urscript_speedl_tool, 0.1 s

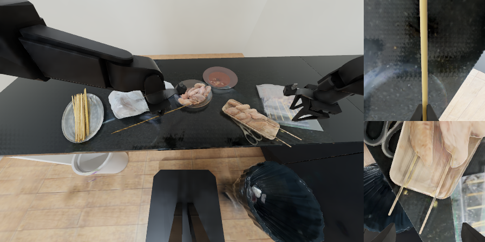R 432 322 219, 1 100 1, 34 -1 94, 55. L -83 333 225, 0 100 -2, 43 -2 -90, 3. Base. Camera 478, 0 87 50, 100 0 0

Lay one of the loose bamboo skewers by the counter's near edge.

speedl(in_tool([0.000, 0.000, 0.000, 0.00, 0.00, 0.00]), a=5) # right
rq_move(115) # right
speedl(in_tool([0.120, 0.127, 0.014, -0.02, -0.03, 0.56]), a=5) # left
rq_move(255) # left
set_base([0.000, 0.000, 0.00])
